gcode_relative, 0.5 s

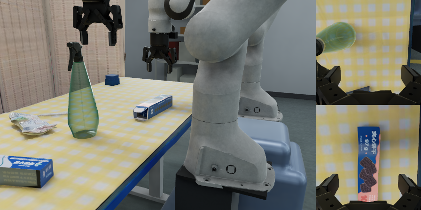R 331 -134 168, 0 0 -100, -100 4 0, 85. L 336 255 305, 0 0 -100, -100 -2 0, 85. Camera -147 881 355, 41 -87 -28, -90 -43 0

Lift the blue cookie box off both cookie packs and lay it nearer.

T1 G91 G1 X0.1 Y12.4 Z-30.8 A0.0 B0.1 C-0.7 S84.9
